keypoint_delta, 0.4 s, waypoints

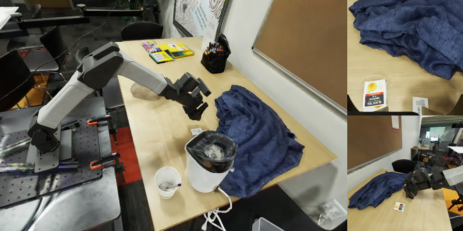R 152 576 572, 73 64 24, 31 1 -95, 55. Camera 662, 5 72 70, 100 -7 0

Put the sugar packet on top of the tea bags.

R497516476507503483495503489
